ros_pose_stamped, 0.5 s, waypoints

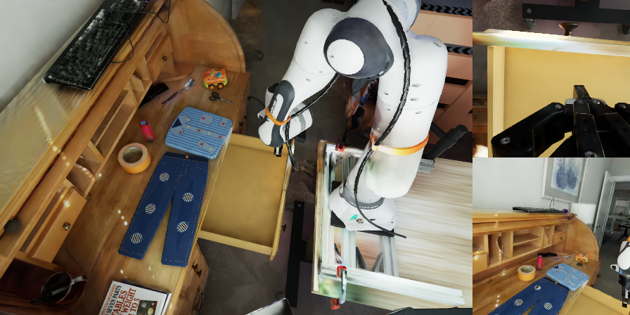R 269 -186 147, -15 8 -99, -3 100 8, 0. Camera 315 458 1109, 11 -52 -85, -98 -20 0
pose: {position: {x: 0.2688, y: -0.1862, z: 0.1470}, orientation: {x: 0.019, y: -0.996, z: -0.041, w: 0.073}}
gripper: {position: 0.0000}

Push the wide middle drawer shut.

pose: {position: {x: 0.1715, y: -0.1794, z: 0.1333}, orientation: {x: -0.011, y: -0.995, z: -0.026, w: 0.100}}
